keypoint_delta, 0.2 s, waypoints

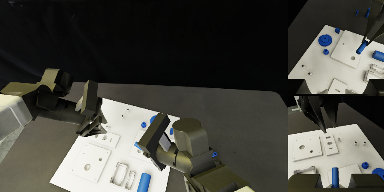R -4 469 154, -71 53 47, 55 0 84, 12. L -149 445 225, 73 68 12, 14 3 -99, 34. Camera 569, -2 78 63, 100 3 0

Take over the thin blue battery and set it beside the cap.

R503500529488497465467497450 L526519503500483447527487456
